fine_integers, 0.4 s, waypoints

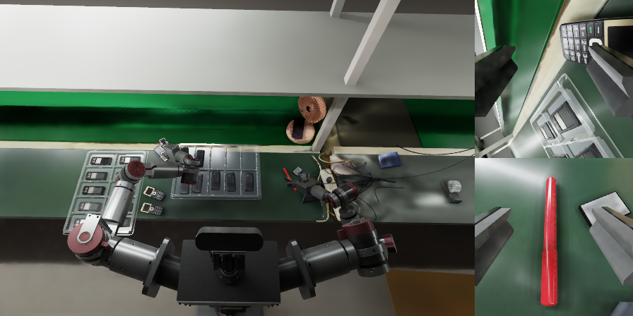R 460 -311 51, 65 27 -72, 39 -92 1, 61. L 615 387 69, 55 60 -57, -52 -29 -80, 57. Camera -163 -8 1319, 50 -1 -87, 1 -100 2
46047,-31113,5083,-27281,-5539,-11134,6108,61499,38688,6855,-19678,9847,-3135,5661

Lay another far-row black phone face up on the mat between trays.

46057,-31109,5090,-27290,-5536,-11123,6248,61420,38624,6738,-23007,804,-7831,5722
